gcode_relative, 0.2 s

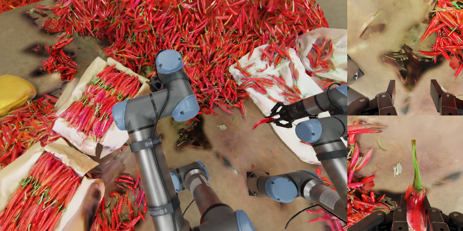R 334 -228 281, -7 41 -91, -98 -18 0, 20. L 347 246 374, -6 -9 -99, 85 -53 -1, 48. Camera 98 248 1024, 31 2 -95, 4 -100 -1

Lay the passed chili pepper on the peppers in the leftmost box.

T1 G91 G1 X-1.0 Y56.4 Z6.2 A0.0 B0.0 C-5.4 S20.0
T2 G91 G1 X-2.0 Y-8.6 Z-6.3 A-3.2 B1.6 C6.1 S48.2
